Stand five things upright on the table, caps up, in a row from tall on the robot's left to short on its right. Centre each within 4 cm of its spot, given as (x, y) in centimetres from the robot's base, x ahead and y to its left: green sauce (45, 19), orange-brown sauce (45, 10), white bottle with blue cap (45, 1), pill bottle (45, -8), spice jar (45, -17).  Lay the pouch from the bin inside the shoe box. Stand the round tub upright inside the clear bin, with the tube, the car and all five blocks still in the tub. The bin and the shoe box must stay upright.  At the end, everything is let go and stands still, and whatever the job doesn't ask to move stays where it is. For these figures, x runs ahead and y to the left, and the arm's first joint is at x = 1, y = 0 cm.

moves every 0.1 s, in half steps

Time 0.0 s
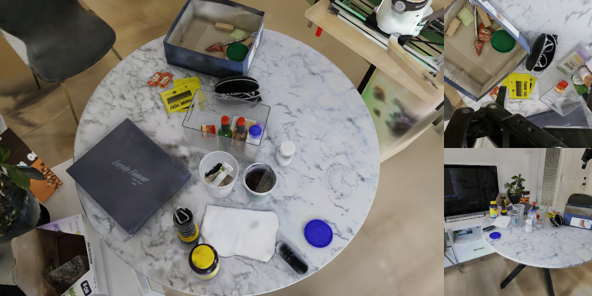C563 R544652458479598495537503407088e669570503

R496506491500500500467
R490514482500502500467
R476534454500504500469
R463552428500506498479
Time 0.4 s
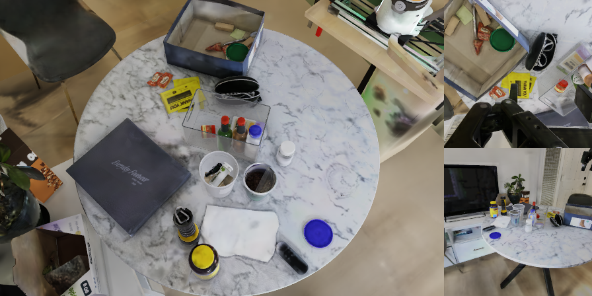C563 R542654455479598495537503407061e666569501

R445576393500508498490
R430592370499510496500
R418602354499510496500
R411608347499512496500
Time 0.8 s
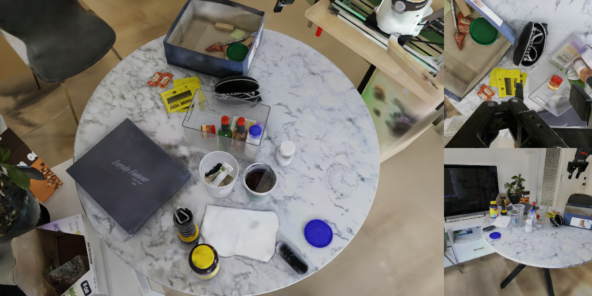C563 R535667438479598496534503406056e652570491

R407610346497512496500
R405610346497514496500
R403608347497514496500
R402608345497514496500
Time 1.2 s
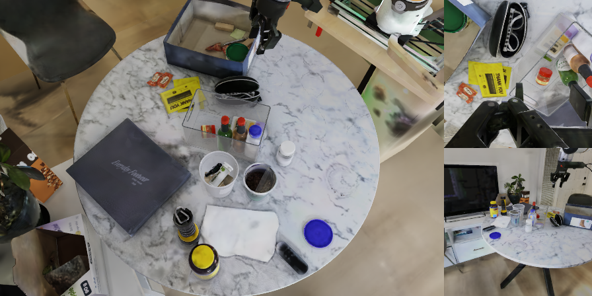C563 R524684416480598496529502404056e633578476

R402608345497512496500
R402608345497512496500
R409600356499512496500
R415594367499512496500
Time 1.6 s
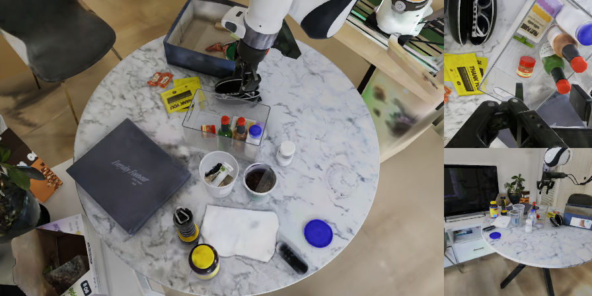C563 R514697398480598496526501403056e619590463

R430578388499510496500
R439564404499510496500
R455544432501508496500
R467528450501508496500
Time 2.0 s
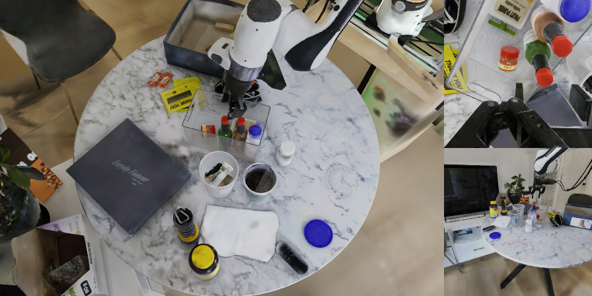C563 R505709383480598496522501403056e610606453

R479514470501506496500
R488506482501504496500
R496502491
R501500494501504496500
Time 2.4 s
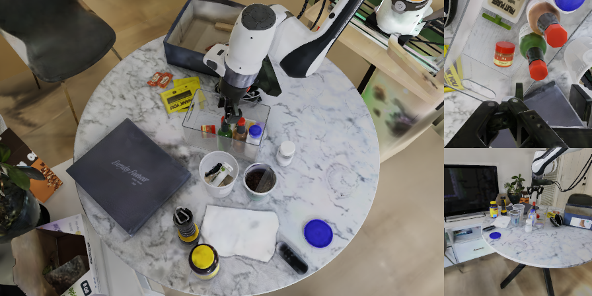C563 R503710380480598496522501402056e608610451

R503502495501504496500
R504502497501504496500
R504504497
hold
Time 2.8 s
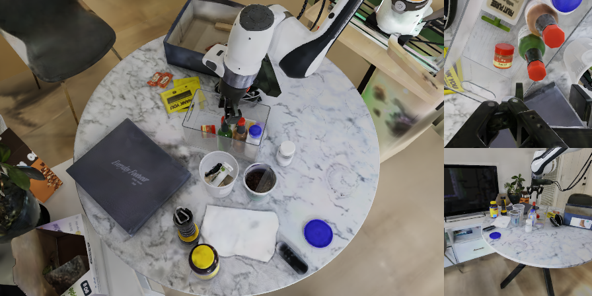C563 R503710380482598497520501402056e608611451

hold
hold
hold
hold
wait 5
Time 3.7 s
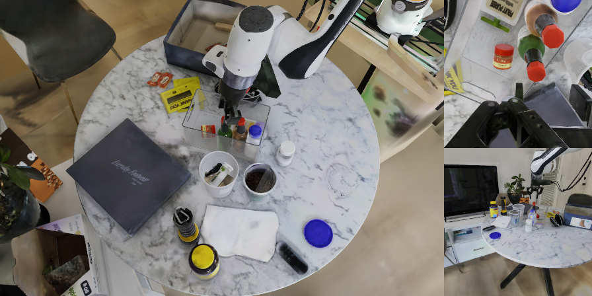C563 R503710379482598497520501402056e607612450

R499510504
R497524507500500498500
R495550507
R495574507
R495578505
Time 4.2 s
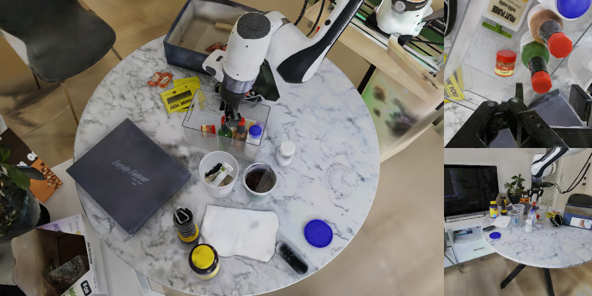C563 R504717381484599498519502402056e606614449

R495574503
R494554501
R496536501
R496518499
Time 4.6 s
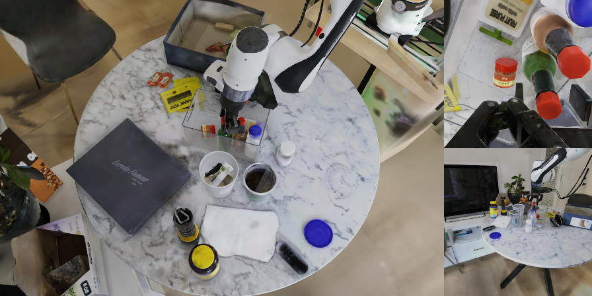C563 R504726381484599499520502402056e605618448

R496506499
R496502499
R496500499
R496500501
R496502501
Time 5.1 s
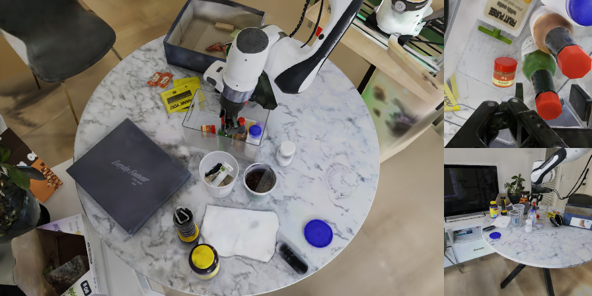C563 R504726381483599498520502402056e605618448

R498502502496498501460
R500504502498498498460
R504502501498498498460
R504500499500498498460
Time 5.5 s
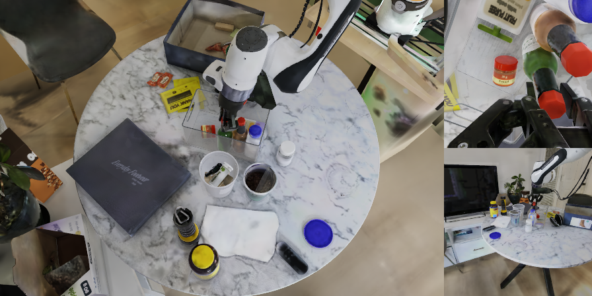C563 R503726381483598497519501402034e604618449

R504500499500498498467
R504498499500498498476
R499486504500498498477
R496472509500498500477
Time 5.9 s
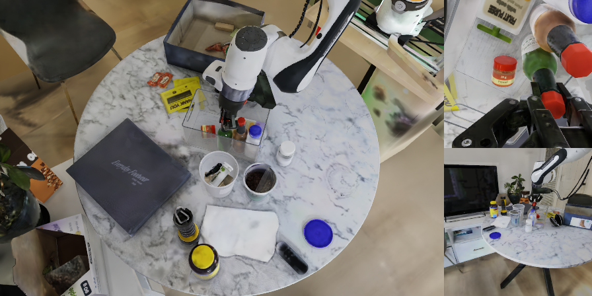C563 R503726381483598497520500402024e604618449

R491432514
R488394519
R491342516
R499306515
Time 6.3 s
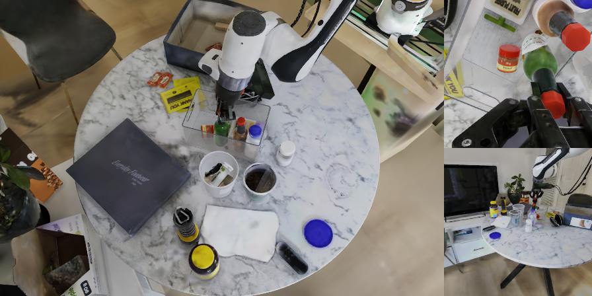C563 R501717383482598496521500402024e605614451

R506286509
R508282507
R517306505
R525332503
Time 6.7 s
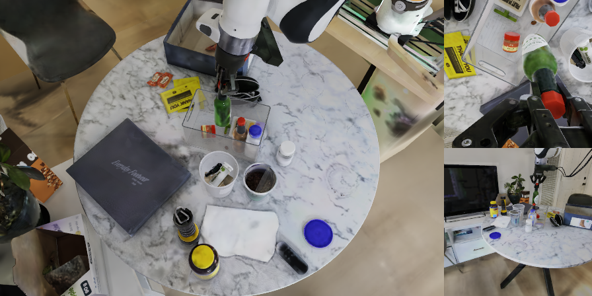C563 R501687384482598495521499402024e610603455

R558376504
R589406504
R636448506
R677478514505504497490
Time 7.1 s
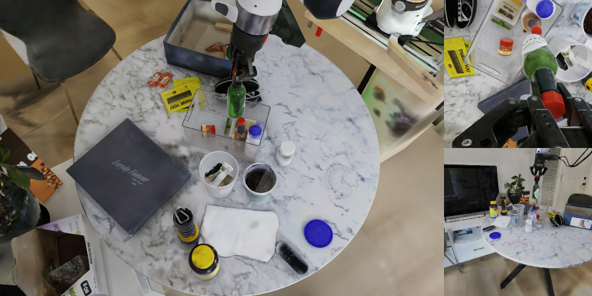C563 R514671382484599495523498403024e619593459

R699506522504506499490
R707522531505506503490
R706536537503506505490
R700544540501506506490
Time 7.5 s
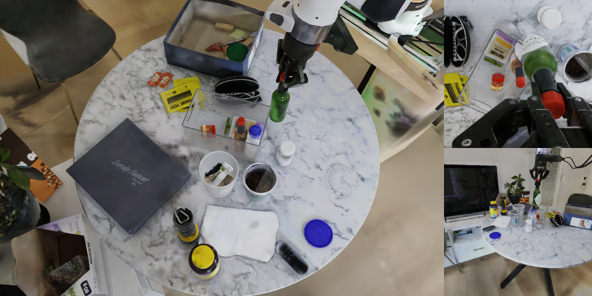C563 R544677381486599496523499403024e634581466

R694550539502506508490
R687552537500506508490
R680554532500506508490
R675556527497506507490
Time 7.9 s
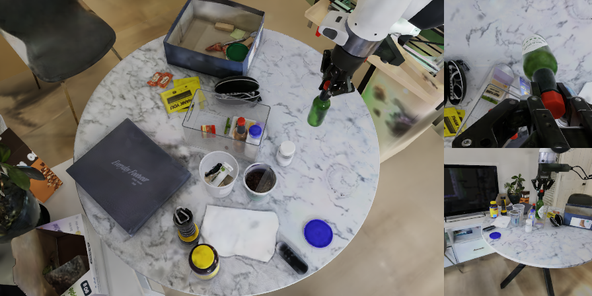C563 R574689384486599497523501403024e645574473

R668560524497506507490
R661564520498506509490
R646572516498506509490
R633578511497506507490
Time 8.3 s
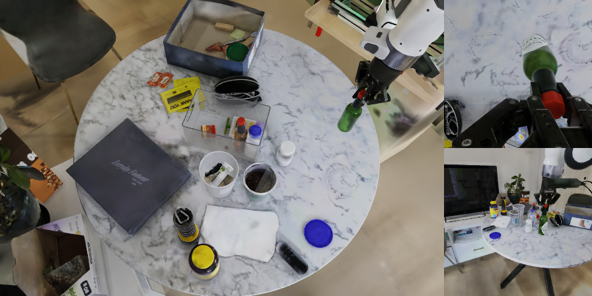C563 R601704386486599498523501403024e651572476

R597580506495506507490
R563582499495506507490
R525574491495506505490
R501568484496506503490
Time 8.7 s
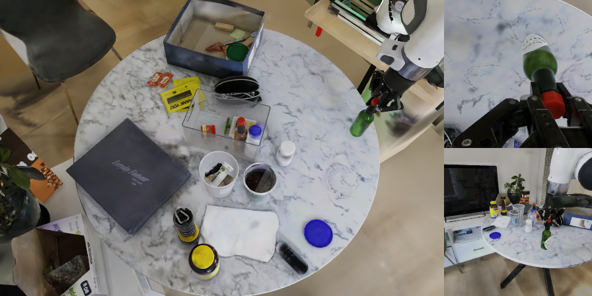C563 R614717390485599498523501403024e650574472

R487552478496506503490
R481540477497506505490
R477526476497506505490
R476518472497506505490
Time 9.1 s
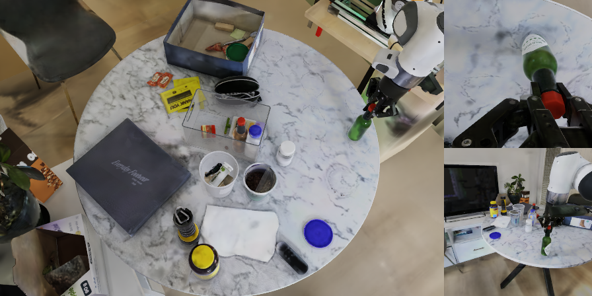C563 R615725391486599498522501402024e647576466

R475508470497504505490
R475504470497504507490
R475500470497504507490
R478500474497504507490
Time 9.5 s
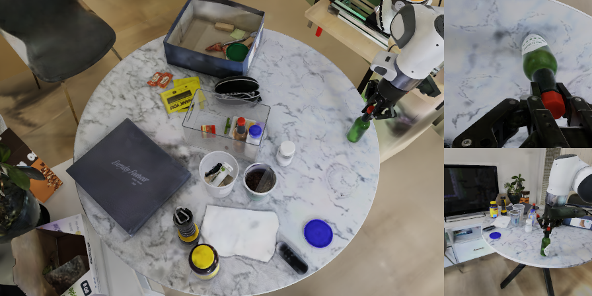C563 R614727390485599498522501402024e645577465

R479500476497504505490
R481500475497504505490
R481500477497504505490
R481500477499504504490
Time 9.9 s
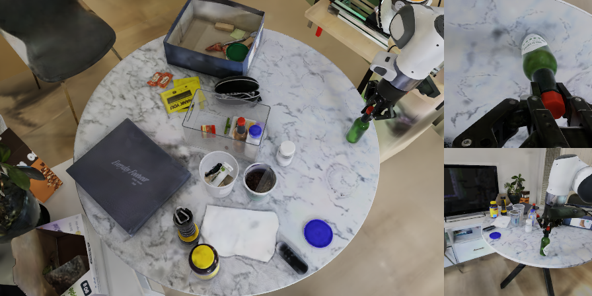C563 R613727389484599497522500402024e645577464

R483500479
R488500484
R492500489
R495500495
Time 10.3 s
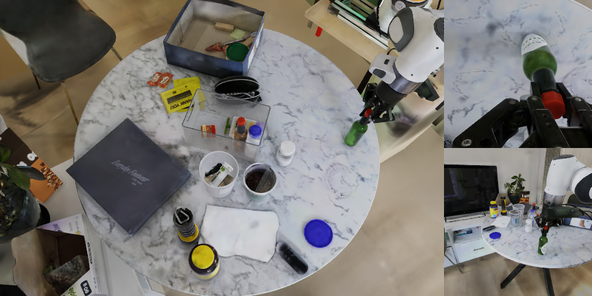C563 R612727387483599496521500402024e644578463

hold
hold
R499500504
R501500506
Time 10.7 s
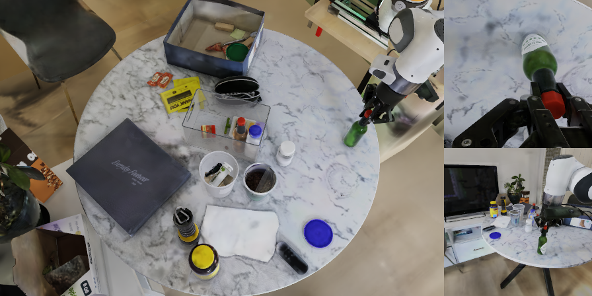C563 R612727386483599496520500402024e644578463

R501500504
R501500504
R501500504
R501500504
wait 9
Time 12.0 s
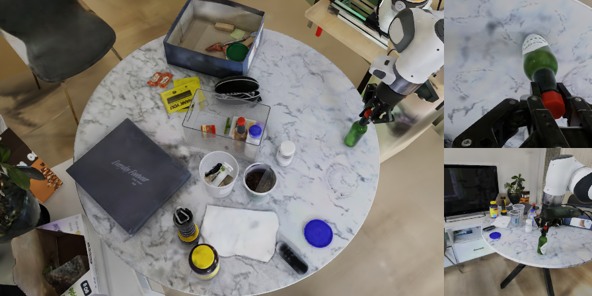C563 R612727386483599497520500402024e644578463

R501500504500500500532
R501500504500500500532
R501500504500500500532
R500498498498500500523
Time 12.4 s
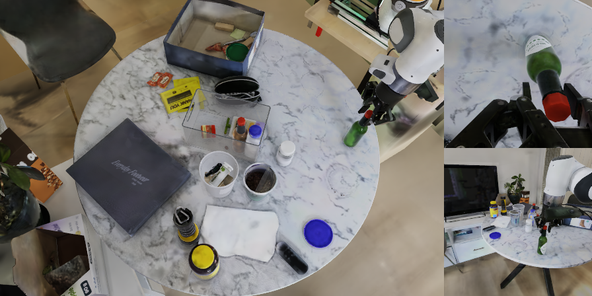C563 R612727387483599498520502402046e644578463

R499484496498500500514
R499472494496500501505
R499440494
R501412496
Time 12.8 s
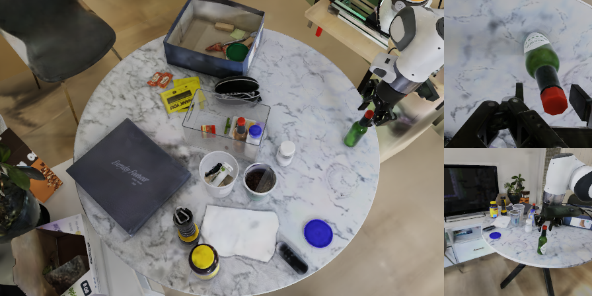C563 R611725387482598497519501402056e646577465

R502402500
R502402502
R478418504500498498500
R456436505499500496500
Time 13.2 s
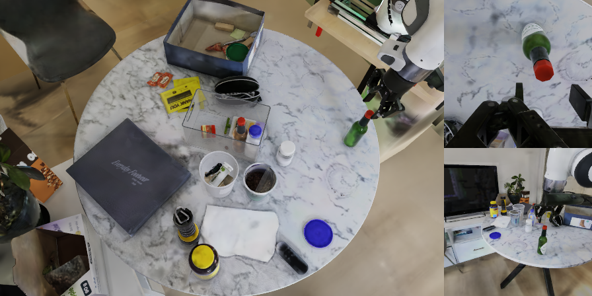C563 R609712386482598497518501402056e650573472

R408456499499502494500
R367468491499504494500
R333482482500504492500
R315494473500506492500
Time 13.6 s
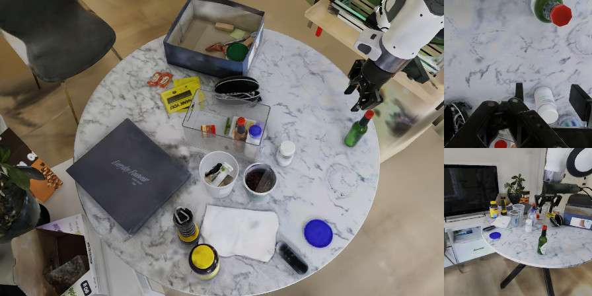C563 R594706388482598498515500401056e649573474

R309508464500506490500
R308518460500506490500
R307524456500506490500
R305526455500504490500
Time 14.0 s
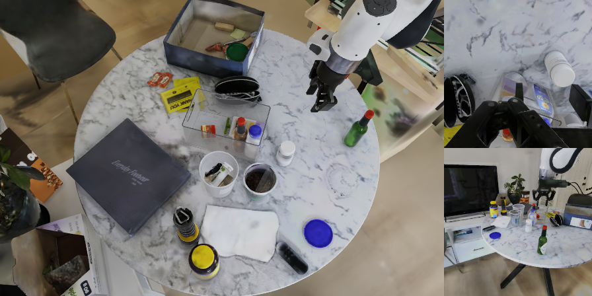C563 R563706387485599499509501400056e636580466

R305528455500504490500
R302528453498504490500
R317530454498504490500
R329530456498504490500
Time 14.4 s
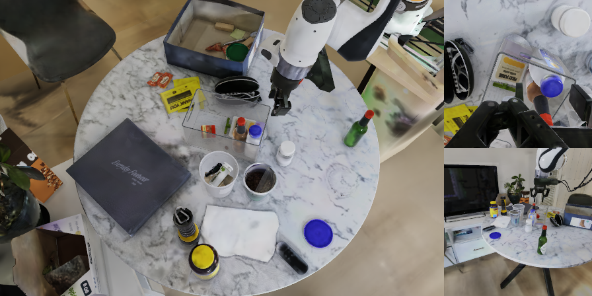C563 R539707385488599501505502400056e624589459

R358530458496502493500
R381526457496502493500
R413524463496500493500
R436518466495498495500
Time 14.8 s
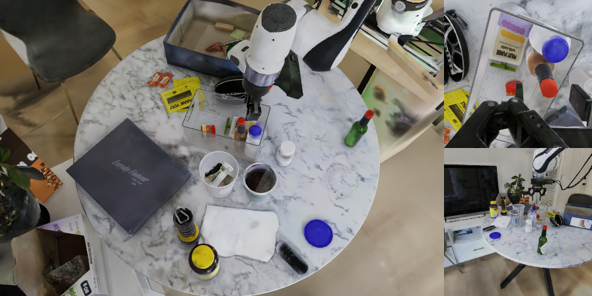C563 R521710383490599503501503400056e613601454

R457514472495496495500
R475512477495496495500
R484510481495496495500
R490508484495496495500
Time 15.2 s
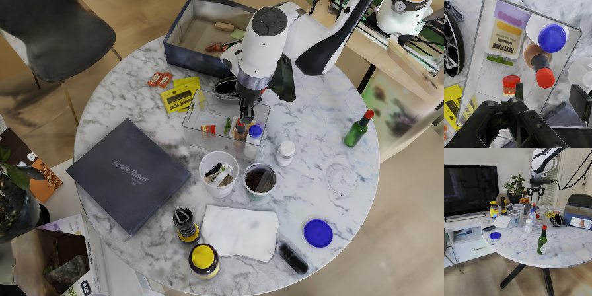C563 R517710381490599503501503400056e611605452

R493508487495496495500
R493510487495496495500
R492510491495496497500
R492508493
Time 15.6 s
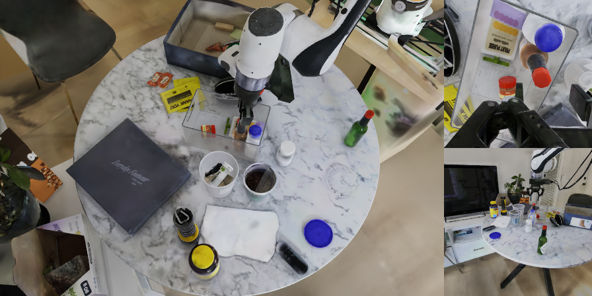C563 R516711380491600501503501400056e610607452

R497504496
hold
hold
R502498500
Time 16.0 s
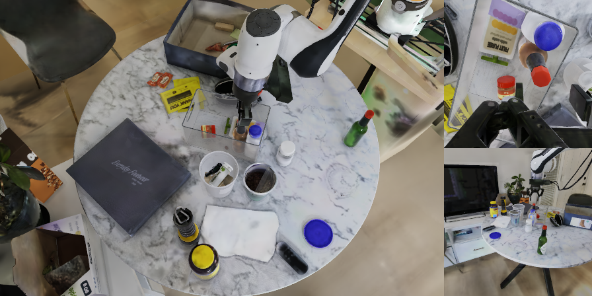C563 R515712380492600500503500400056e609607452

R502498500
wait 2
R500510500500492500500
R500520500500484500500
R498546500500484500500
R496566501500488500500
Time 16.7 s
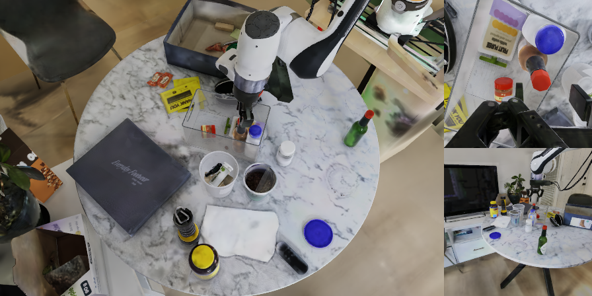C563 R516713380493600500508500400056e609608452

R498574500500492502500
R500570502
R500552500
R500534502
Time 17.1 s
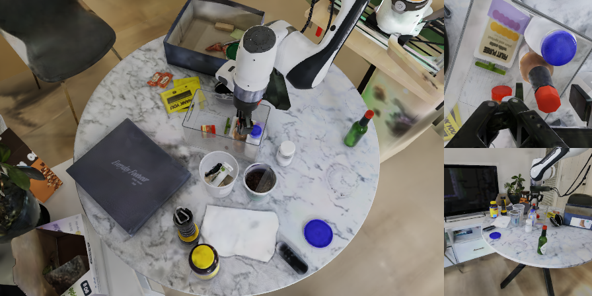C563 R516723380494600500511501401056e607612450

R500516502
R498506502
hold
hold
R500502502
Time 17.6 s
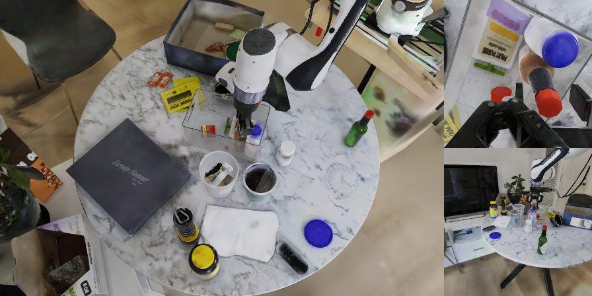C563 R516725380493600500511500401056e606613450

R500504502
R501504504500500502460
R503504505500500502460
R501500506500500502460
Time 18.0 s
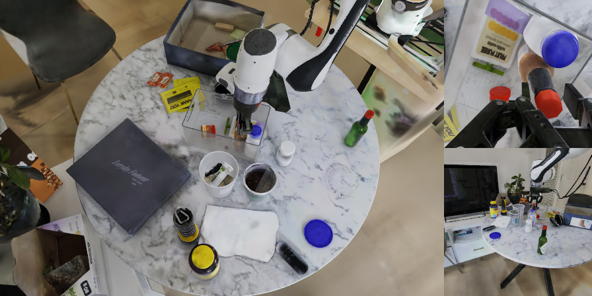C563 R516726380493600499511500401043e606613450

R501498504500500502460
R501496504502500500467
R503494504502500500476
R497482507502500500477
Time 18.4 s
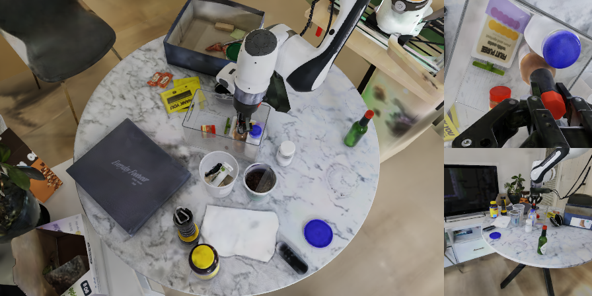C563 R516726380492600499512500401024e606613450

R492468512500500500477
R487428515
R482394520
R489348517
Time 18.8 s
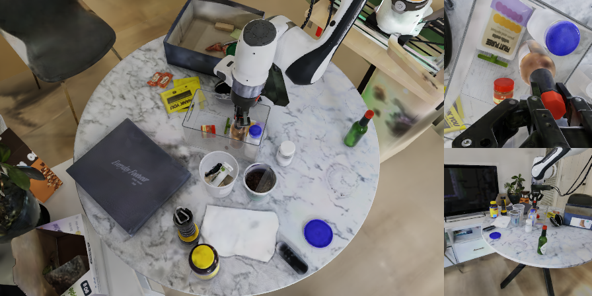C563 R514718382491600499512500401024e607610452

R496316511
R503310504
R506318499
R522354499
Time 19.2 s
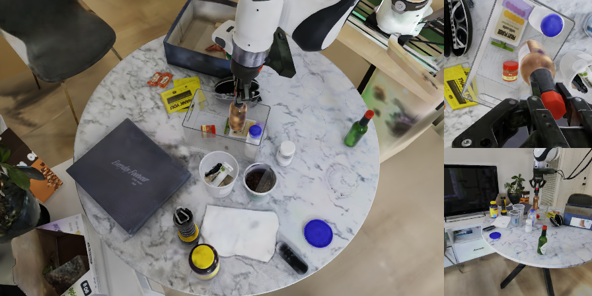C563 R513691383490600499511500401024e613600457

R537386502
R582428512
R621456522
R665490535
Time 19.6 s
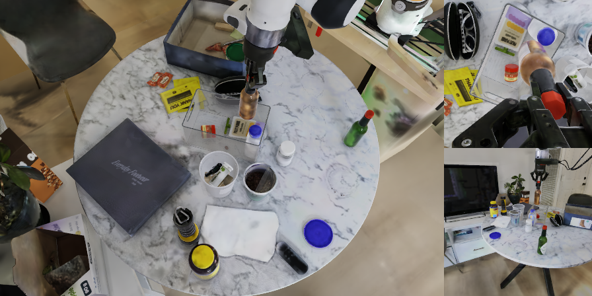C563 R520681385491600500513501401024e618592460

R689510544
R701528554
R705540562
R699548565
